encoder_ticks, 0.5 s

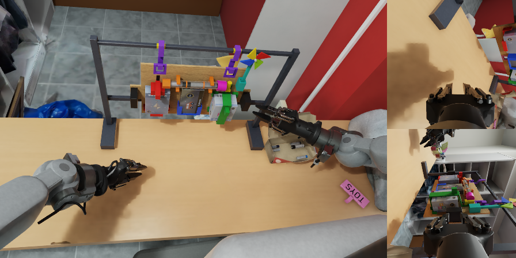R joints 33 19 -111 99 -25 18 47, 499 -148 198, 55 84 -1, 3 -1 100, 31. L joints 127 9 -58 -110 -151 24 -3, 392 216 64, 36 -65 -67, 38 -55 74, 29. Camera 15 232 873, 53 -20 -83, -16 -98 14
2423,2265,783,3177,1763,2249,2582,31,3492,2153,1389,801,333,2317,2019,29

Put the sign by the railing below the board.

2423,2265,783,3177,1763,2249,2582,30,3492,2135,1403,805,336,2319,2032,30
